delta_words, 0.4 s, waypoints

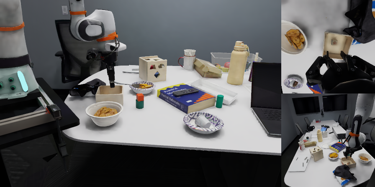R -142 352 982, 5 100 -1, -19 2 98, 54. Camera 449, 0 38 93, 100 0 0

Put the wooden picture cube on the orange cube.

R left 28 up 7 away 4 cw 3 tipleft 3
